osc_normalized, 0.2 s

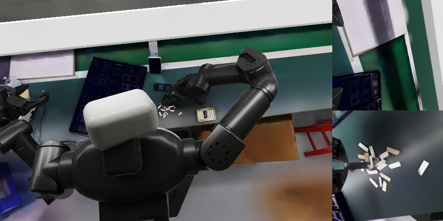R 293 -109 53, -10 59 -80, -86 36 37, 10. L 376 446 249, 74 -31 -60, -38 -92 1, 92. Camera 15 -100 1197, 20 -2 -98, -11 -99 0

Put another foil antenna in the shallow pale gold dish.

[0.080, -0.259, -0.012, -0.166, 0.002, -0.389, 0.86, 0.000, 0.000, 0.000, 0.000, 0.000, 0.000, -1.00]
